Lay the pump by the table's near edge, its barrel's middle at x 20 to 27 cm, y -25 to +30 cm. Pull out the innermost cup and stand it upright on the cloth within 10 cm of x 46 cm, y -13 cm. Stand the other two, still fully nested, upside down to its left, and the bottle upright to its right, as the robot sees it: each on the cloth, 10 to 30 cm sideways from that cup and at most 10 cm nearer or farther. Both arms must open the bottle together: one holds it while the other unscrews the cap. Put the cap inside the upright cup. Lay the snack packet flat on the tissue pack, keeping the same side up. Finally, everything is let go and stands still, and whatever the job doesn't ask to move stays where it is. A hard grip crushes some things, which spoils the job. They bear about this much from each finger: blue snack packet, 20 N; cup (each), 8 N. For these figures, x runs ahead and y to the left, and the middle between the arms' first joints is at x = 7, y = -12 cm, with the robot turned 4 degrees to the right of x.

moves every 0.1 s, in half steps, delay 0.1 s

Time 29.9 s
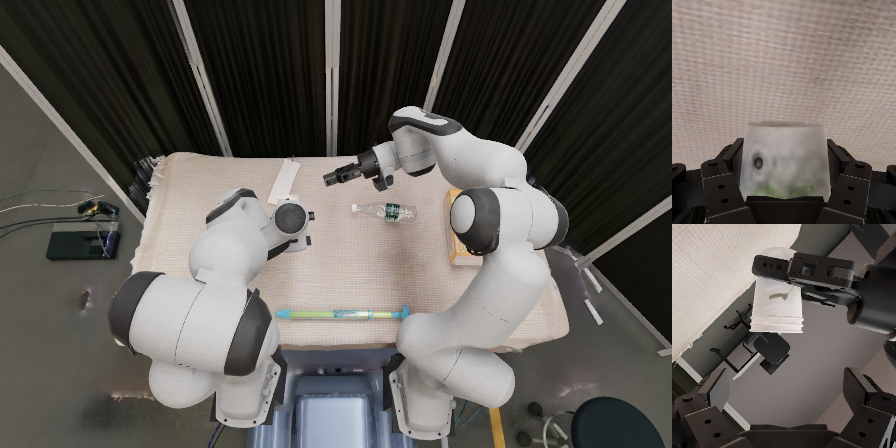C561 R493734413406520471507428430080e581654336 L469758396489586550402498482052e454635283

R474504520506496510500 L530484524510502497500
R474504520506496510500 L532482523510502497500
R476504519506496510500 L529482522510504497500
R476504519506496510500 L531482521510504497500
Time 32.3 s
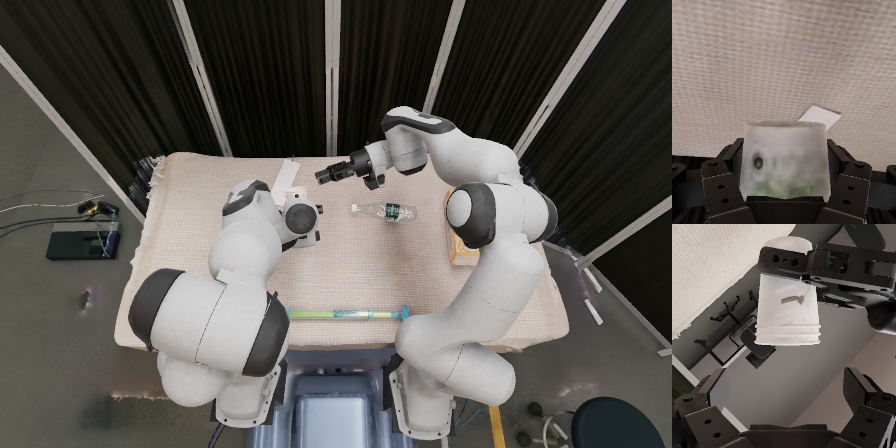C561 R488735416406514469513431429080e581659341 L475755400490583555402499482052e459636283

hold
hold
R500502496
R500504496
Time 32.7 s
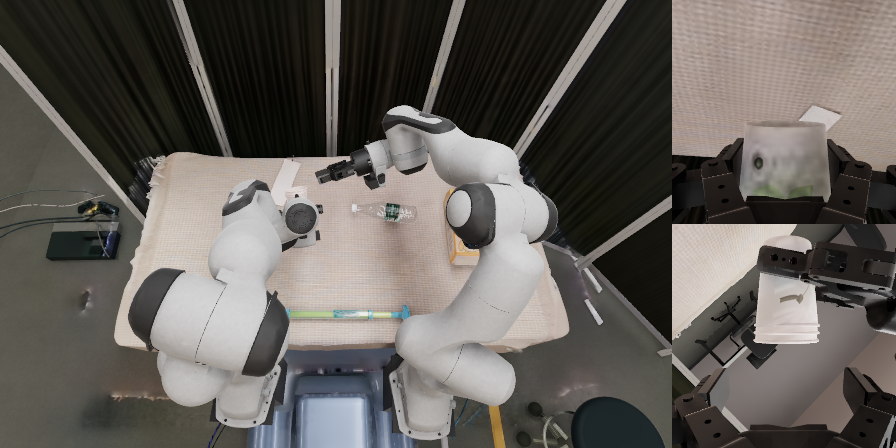C561 R488735416406515469512431429080e581658341 L475755400490583555402500482052e459636284

R500504496
R500504496
hold
hold
hold
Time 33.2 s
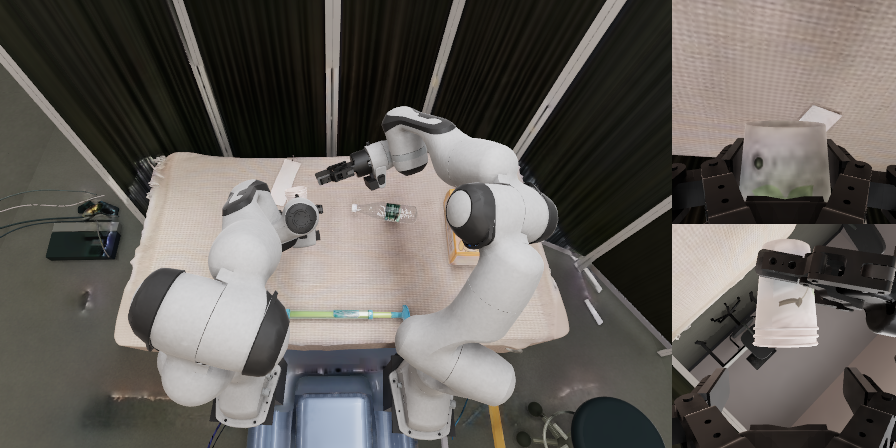C561 R488735415406515469512431429080e581658341 L475755400490583555402500482052e459636284

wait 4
R479504496
R459506489
R433510481
R420512478
R420512478
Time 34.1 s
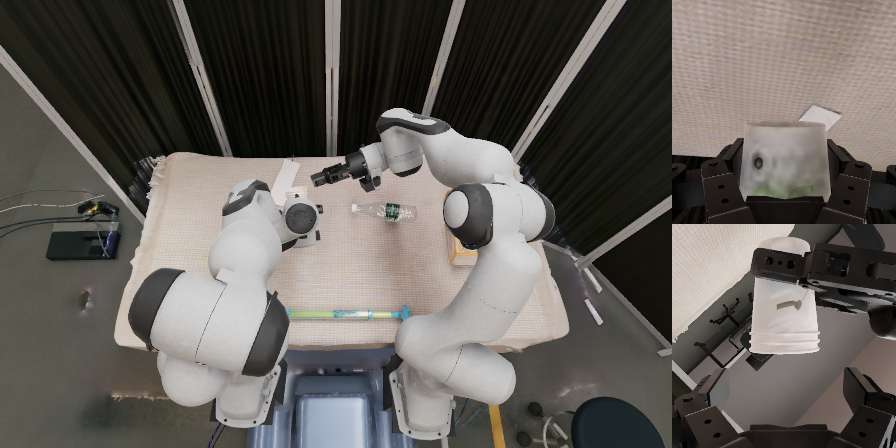C561 R481736413406515468512430430080e579658341 L475755400490583555402500482052e459636284

R444508487
R456506493
R466504497
R468504498
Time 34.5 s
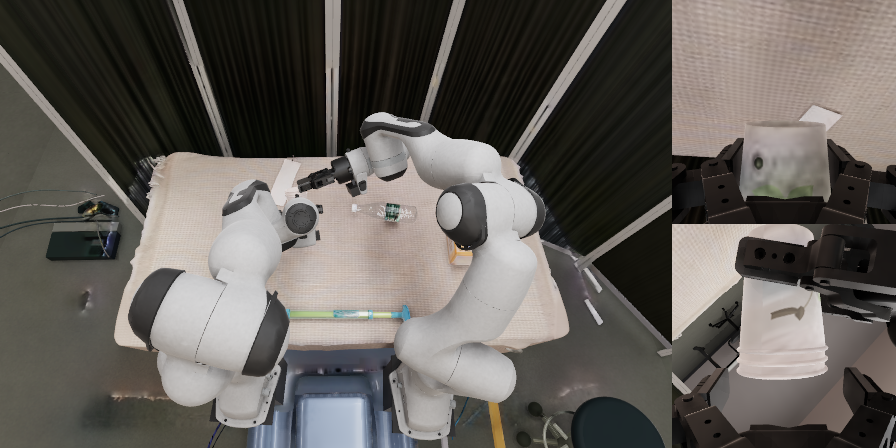C561 R473737410407516468512430430080e576658342 L475755400490583555402499482052e459636284

R468504498
R468504498
R477504500
R478504502
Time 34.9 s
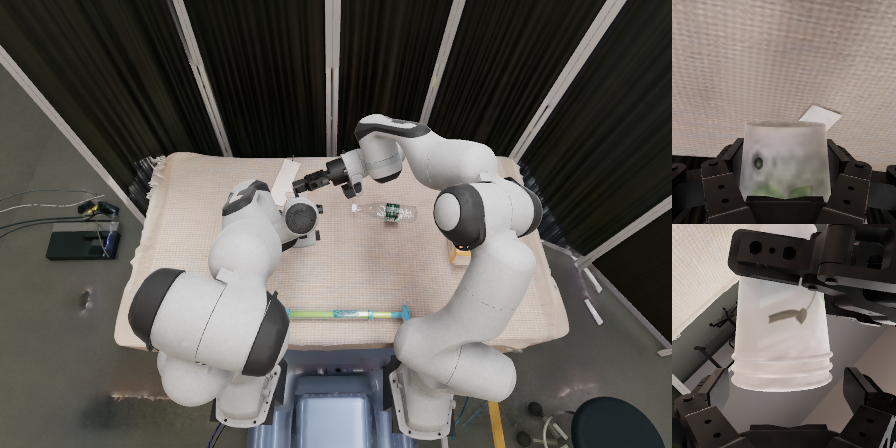C561 R470738409407516468512430430080e574658342 L475755400490583555402499482052e459636284

R478504502
R476504503
R475504501
R478502502
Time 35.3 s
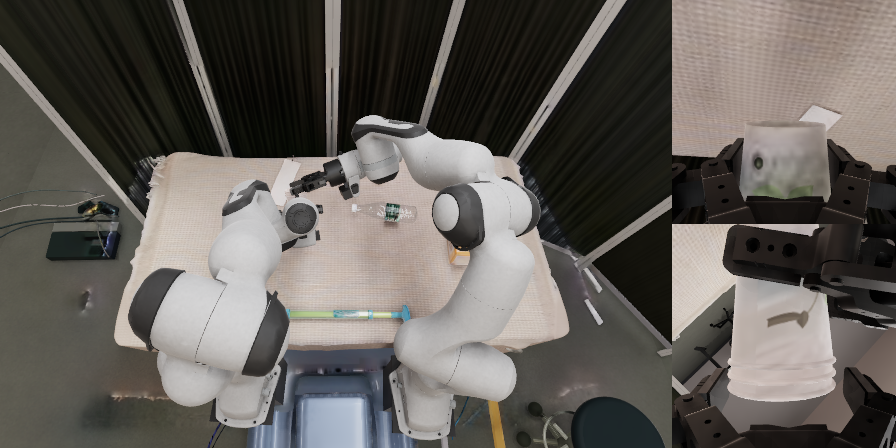C561 R468738408407516468512430430080e574658342 L475755400490583555402499482052e459636284

R483502503
R488502507
R491502508
R491502508
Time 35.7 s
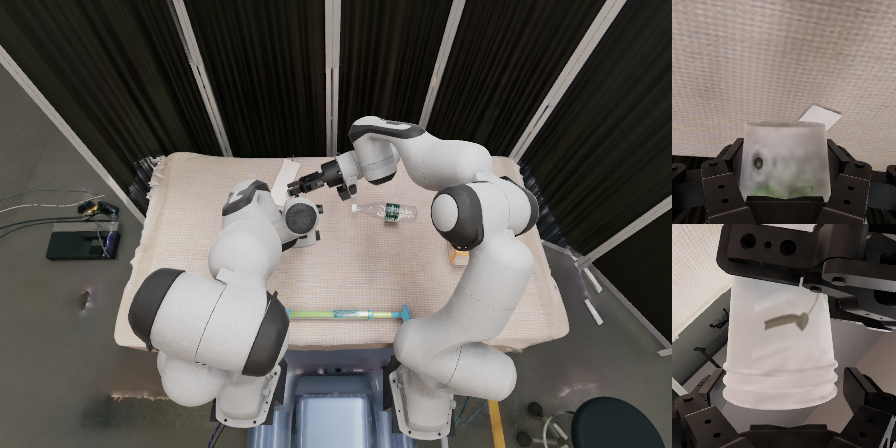C561 R467738408407516468511430430080e573658342 L475755400490583555402499482052e459636284

R492502507
R495502503
R498502504
hold
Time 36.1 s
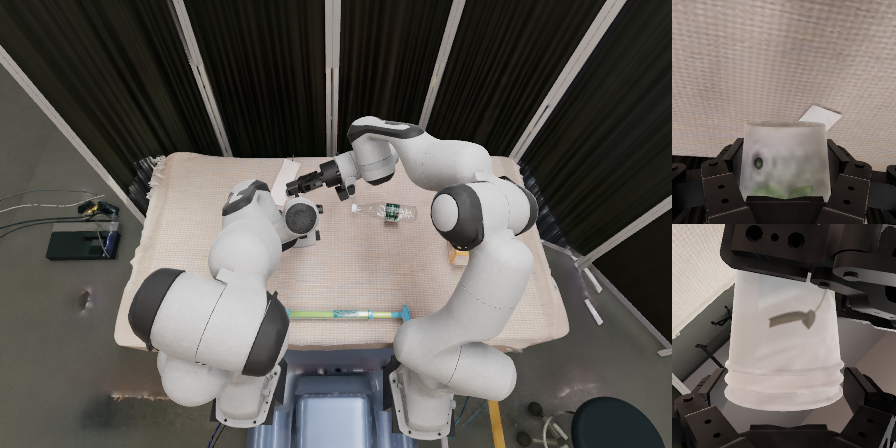C561 R465738408406516469511431429080e573658343 L475755400490583555402499482052e459636284

R503498505
R503496505
R502496503
R499496503
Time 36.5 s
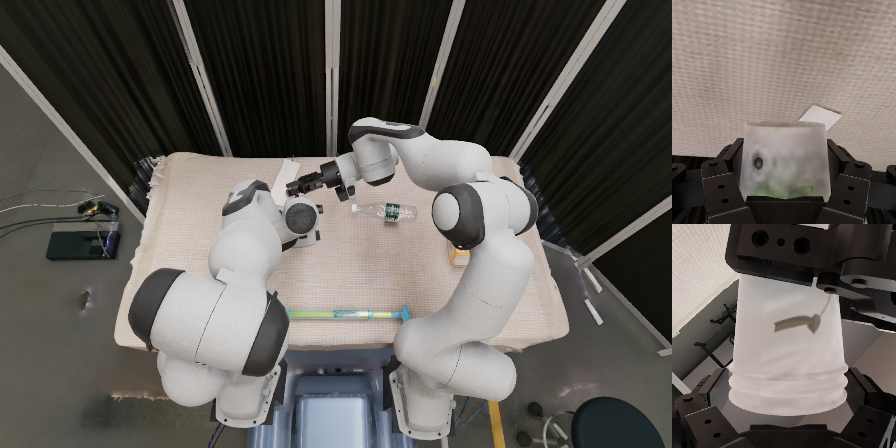C561 R466739408406515470512431429080e574659343 L475755400490583555402499482052e459636284

R498496501
hold
hold
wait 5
R500500500498498501478
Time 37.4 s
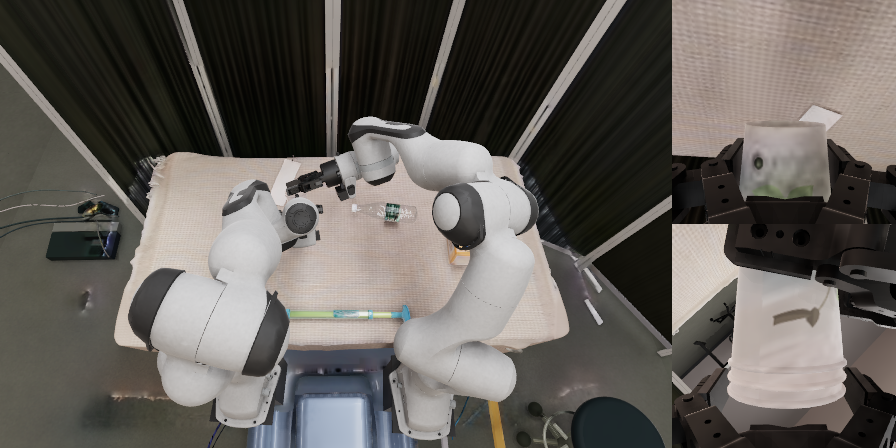C561 R466738408406515470512431429080e574659343 L475755400490583555402499482052e459636284

R500500500498498501478
R500500500498498501481
R501500497500498500490
hold
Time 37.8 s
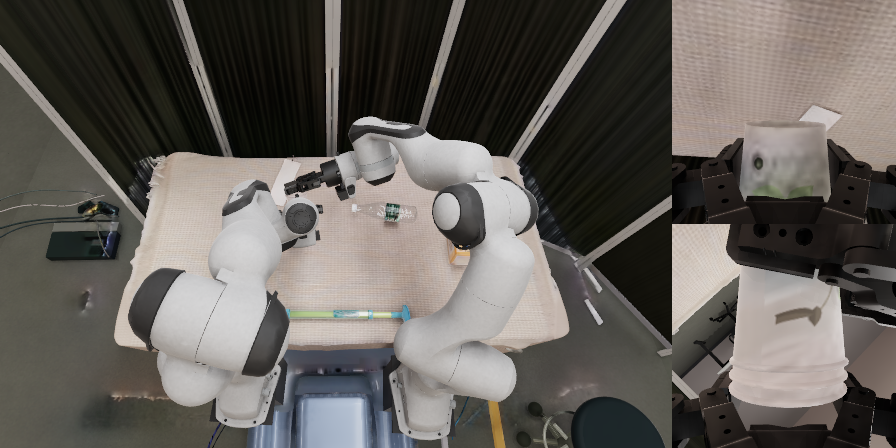C561 R466738409406515470512431429057e574659343 L475755400490583555402499482052e459636284

hold
hold
hold
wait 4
R498488513
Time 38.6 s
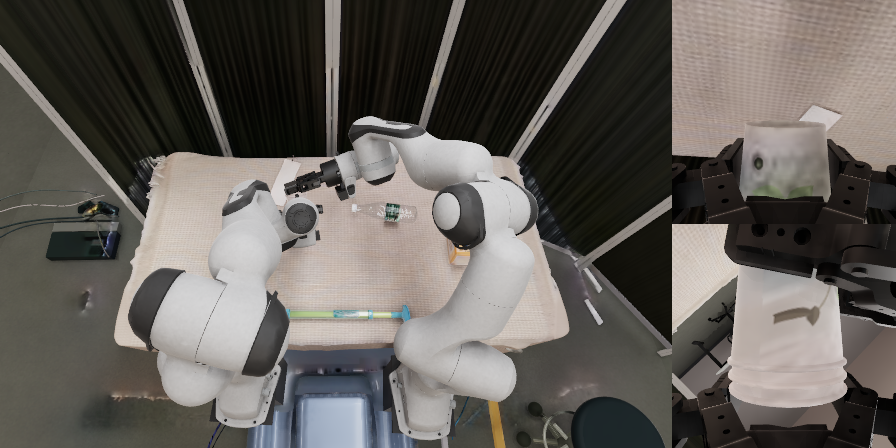C561 R466738408406515469513431429057e574659343 L475755400490583555402499482052e459636284

R496472528
R491448552
R488430570
R485420581
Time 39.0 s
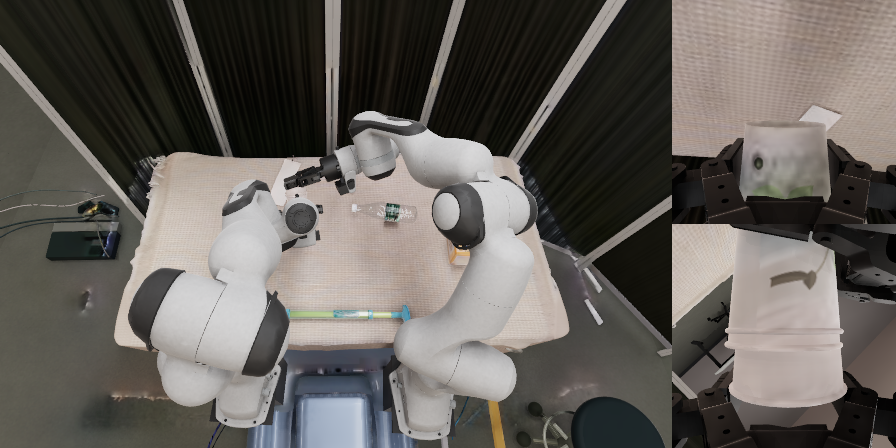C561 R465732413406515469513431428057e573659344 L475755400490583555402499482052e459636284

R483418586
R486446564
R489474541
R492496518
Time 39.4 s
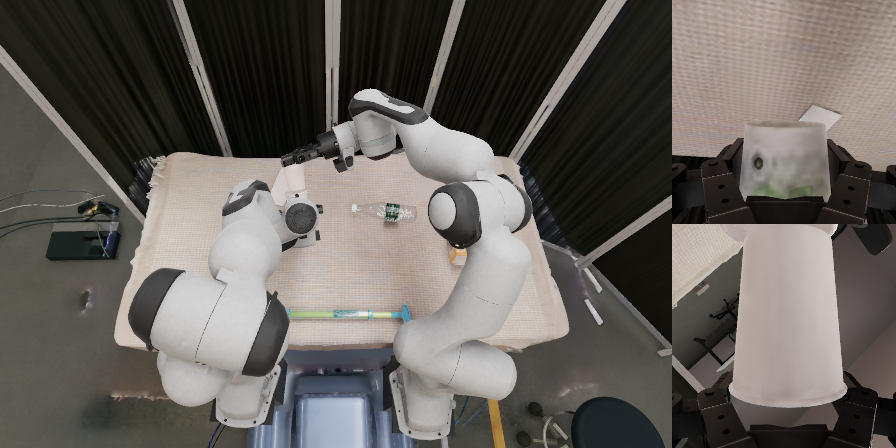C561 R464721423406516469512432428057e572660345 L475755400490583555402499482052e459636284

R493506509
R494504506
R495500508
R497496506
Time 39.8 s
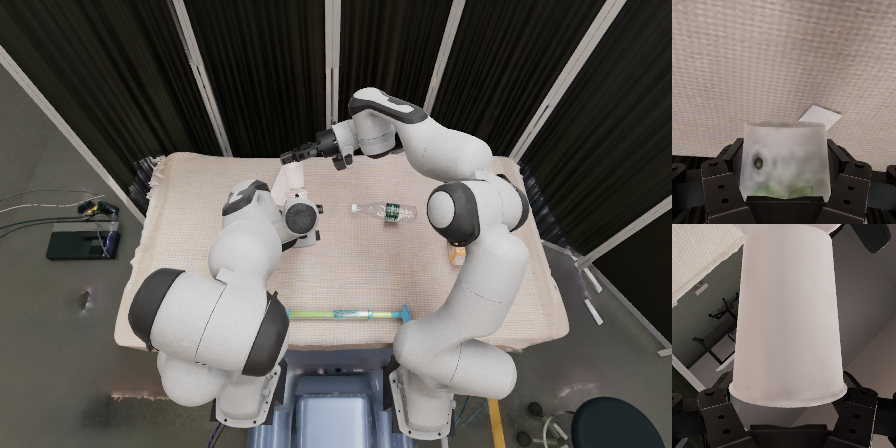C561 R463722424406515469513431429057e572662346 L475755400490583555402499482052e459636284

R498496504
hold
hold
hold
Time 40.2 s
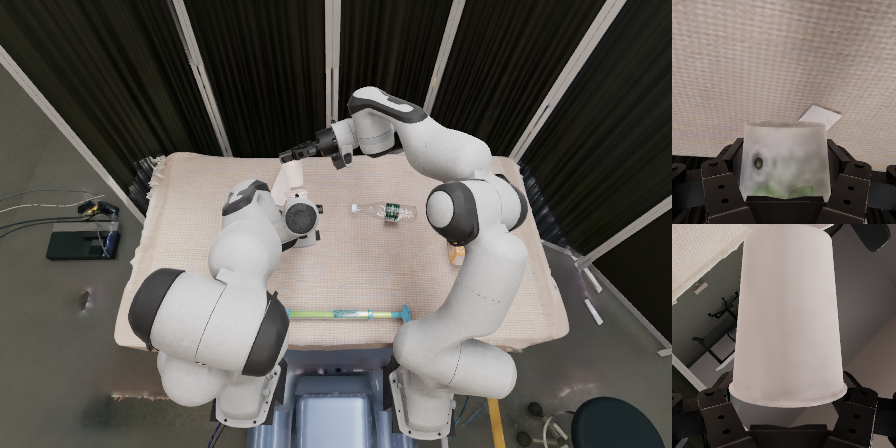C561 R463722424406515469513431429057e572662346 L475755400490583555402499482052e458636284

hold
R512508497503500501500 L500514488492496495500
R520514495505500501500 L501528478483492491500
R535524493513500502500 L503550461470488488500
R548532488518498503500 L503570450459486482500
R557540483522498506500 L506584443453484479500
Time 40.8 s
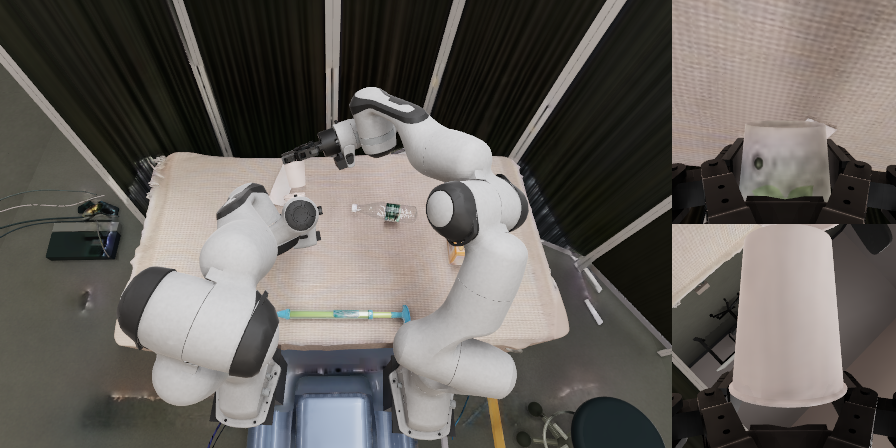C561 R466724425406516469513433427057e573662346 L474759396490588546403502476052e453635285

R561542478523498507500 L507590440450482478500
R560544472523498507500 L506592443451480480500
R558546468523498507500 L507588445451480480500
R553548464525498506500 L507586449452480482500
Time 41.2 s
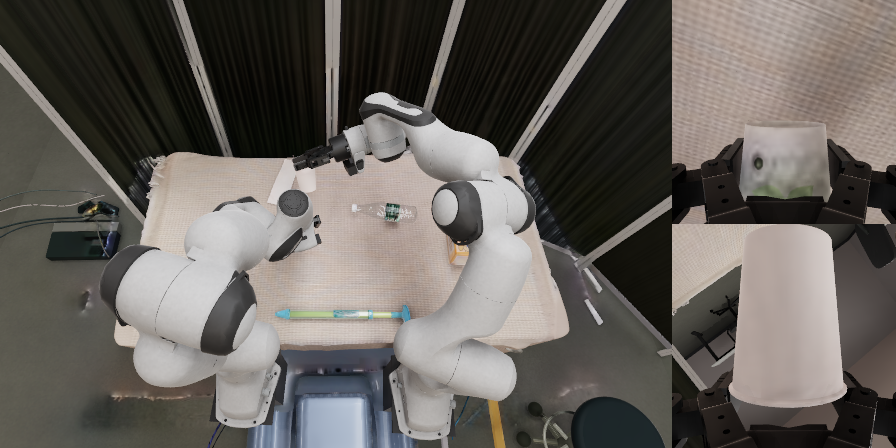C561 R474730424406517469515441421057e576662346 L475771385497598522407505464052e447634294

R548548460525498506500 L509582455454480481500
R545548457525500506500 L509580460454480481500
R543548454526500505500 L507580461454480481500
R542550452526500505500 L506582464454480481500
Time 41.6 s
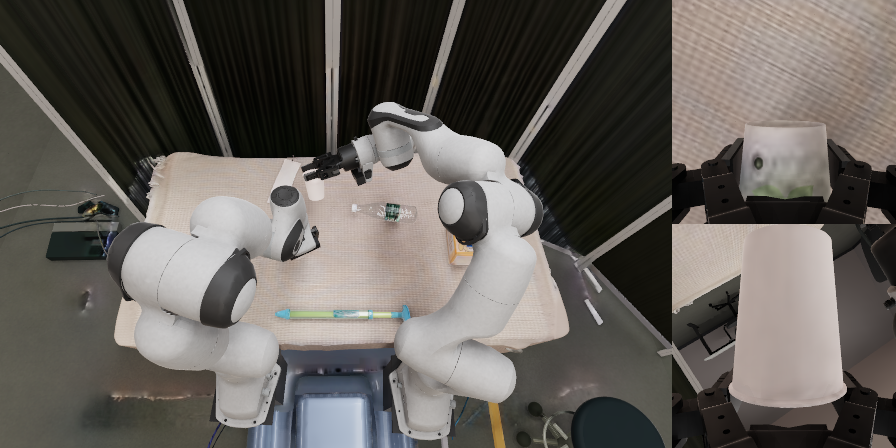C561 R480737420406517470518450415057e579662346 L475782375506600498412504453052e447635304

R542552452528500504500 L505582465454480481500
R542554452527500503500 L504564479453484479500
R539554452527502503500 L500546493454488476500
R537556453529502502500 L495520515454492474500
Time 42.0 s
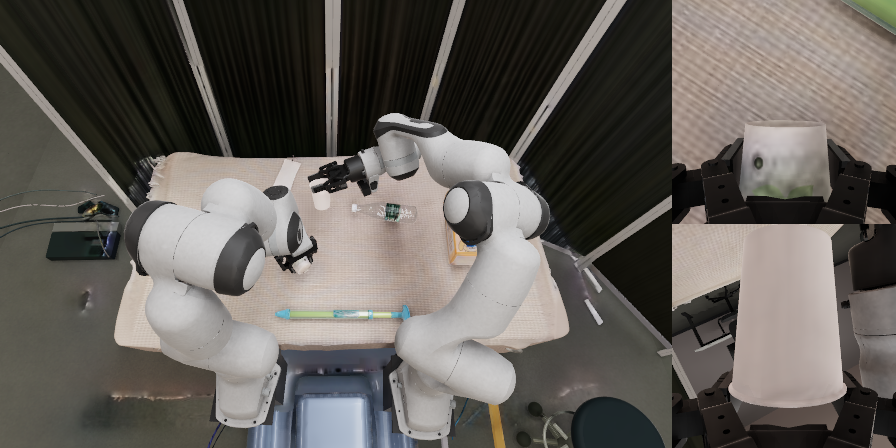C561 R485745415406516470522461411057e582662345 L477791367517595474416500445052e448638315

R534556452529502502500 L488502528455496471500
R532558448528502500500 L485492537455496471500
R530558448526502501500 L482488541456498468500
R529558446526502501500 L482492541456498468500
